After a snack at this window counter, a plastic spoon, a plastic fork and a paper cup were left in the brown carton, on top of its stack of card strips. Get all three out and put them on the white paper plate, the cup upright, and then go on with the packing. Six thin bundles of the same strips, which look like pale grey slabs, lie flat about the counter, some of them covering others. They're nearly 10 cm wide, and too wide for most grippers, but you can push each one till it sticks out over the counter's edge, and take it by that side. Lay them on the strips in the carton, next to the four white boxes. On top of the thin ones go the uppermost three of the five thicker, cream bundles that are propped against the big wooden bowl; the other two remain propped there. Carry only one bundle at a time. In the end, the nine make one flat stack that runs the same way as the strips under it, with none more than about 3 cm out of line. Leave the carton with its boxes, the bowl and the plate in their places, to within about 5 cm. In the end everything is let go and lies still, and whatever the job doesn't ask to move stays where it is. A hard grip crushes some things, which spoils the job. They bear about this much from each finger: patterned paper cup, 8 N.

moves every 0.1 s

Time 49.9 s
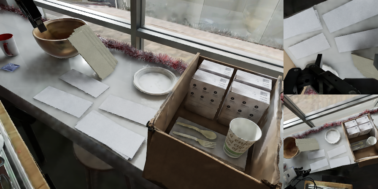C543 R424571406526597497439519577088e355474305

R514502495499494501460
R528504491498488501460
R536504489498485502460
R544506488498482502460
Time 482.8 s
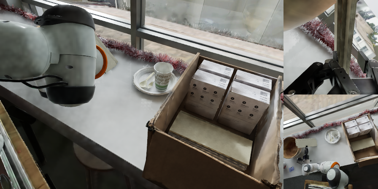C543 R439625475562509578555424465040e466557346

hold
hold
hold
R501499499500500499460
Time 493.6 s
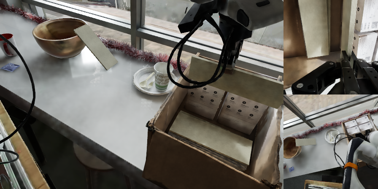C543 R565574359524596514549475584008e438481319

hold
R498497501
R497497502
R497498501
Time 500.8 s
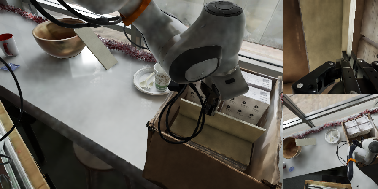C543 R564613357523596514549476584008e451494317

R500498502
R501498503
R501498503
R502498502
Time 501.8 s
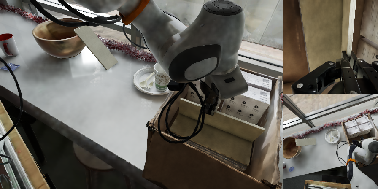C543 R563612357523596514548476584013e450494317

R499505497501500500531
R498508497501500501522
R497510497501500501514
R496512498501500501505
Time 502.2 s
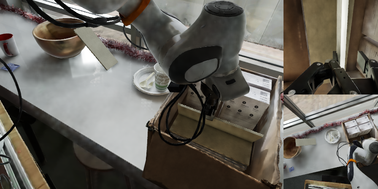C543 R563613356523596514548476584040e450494317

R496513499
R496514499502500502500
R497514499
R497515499502500502500
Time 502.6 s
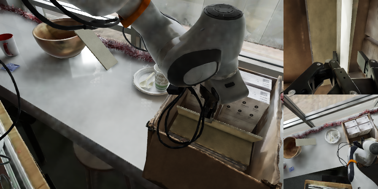C543 R562614354523596514548477585040e450494316

R496517498503500502500
R496519498503500502500
R494522495503500501500
R494524494
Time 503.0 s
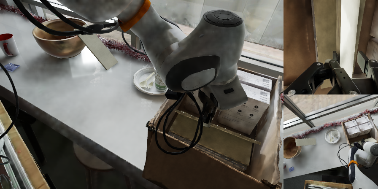C543 R561616351521597514548477585040e450495315

R493526494502500501500
R493528494501500502500
R494529494499500502500
R496530495498500502500
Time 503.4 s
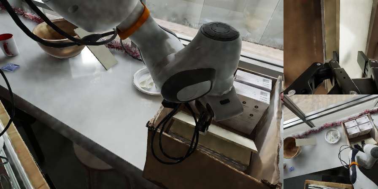C543 R558621348519597514549478585040e451496313

R497530496497500502500
R498530498497500502500
R498525496497500501500
R497520492497501501500e507507508
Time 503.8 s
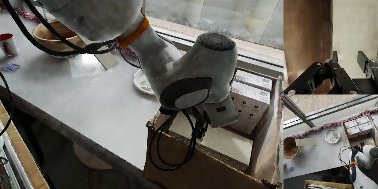C543 R556626346517598511548482586040e452497314

R497499491497501501500e498495508
R497480491
R497455495
R494436496
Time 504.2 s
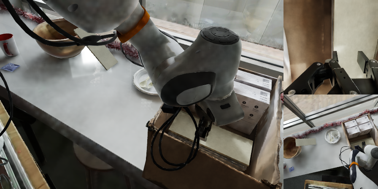C543 R558620344519598510549482586040e450494315

R486426500498500503500
R480424503498500504500
R465431511498500505500
R454440518498501506500e451457527
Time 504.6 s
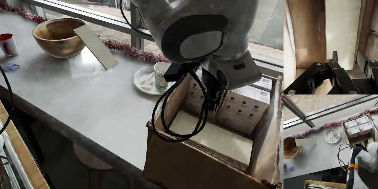C543 R556596346519598509549483586040e439483318

R447459521498501507500e454463528
R445474522498501507500
R446484521497500506500
R457493514498500505500
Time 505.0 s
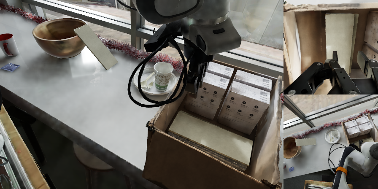C543 R543586353515599507549487586040e427474325

R458495515498501505500
R457495517498502505500
R454494521498502506500
R462494518499502505500
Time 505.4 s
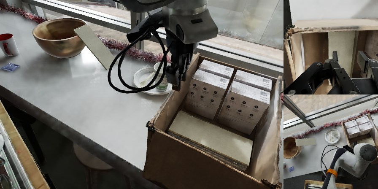C543 R532585358511599506548490587040e420470329

R461493519498503505500
R459492519498503505500
R455492522498503505500
R463493518499503504500
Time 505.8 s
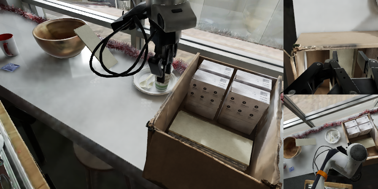C543 R522583365508600504549493587040e413467334

R462492519498503504500
R460491520498503504500
R457491522498503504500
R463491519498503504500
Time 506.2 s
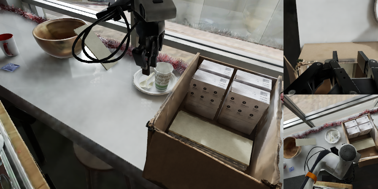C543 R511581371505600503549495587040e405466338

R466491516498503503500
R471492514499503503500
R474493513499503503500
R477494512500503503500
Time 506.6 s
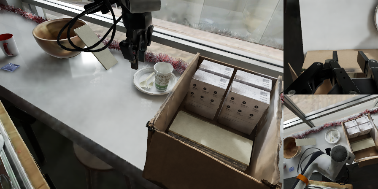C543 R504580374503600501549498587040e398465340

R480495511500503503500
R483495510500503502500
R486495509500503502500
R487495509500502502500
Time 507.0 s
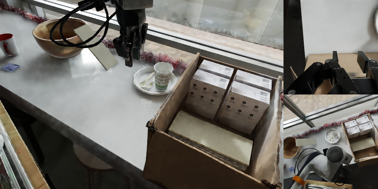C543 R500579376502600501550498587040e395464342

R487495509500502502500
R487495510500502502500
R488496509500503502500
R491496507500503502500
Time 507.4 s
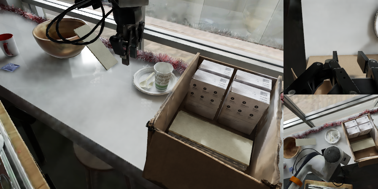C543 R498579377502600500550499587040e393464342

R493497506500502502500
R495497505500502502500
R495497505501502502500
R496497505501502502500
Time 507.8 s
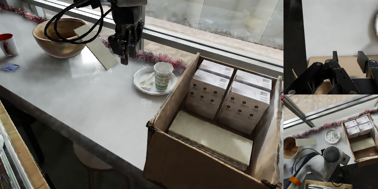C543 R497579378501600500550500586040e392464343

R497497505
R499497504
R500497503
R501498502
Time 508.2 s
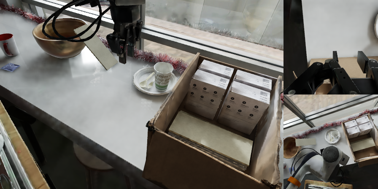C543 R496578378500600500551500586040e392464343

R502498501
R502499501
hold
hold
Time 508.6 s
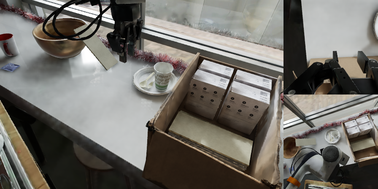C543 R496578379500600500552500586040e392464343

hold
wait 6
R501501500500500500540
R501501500500500500540
R501500500500500500540
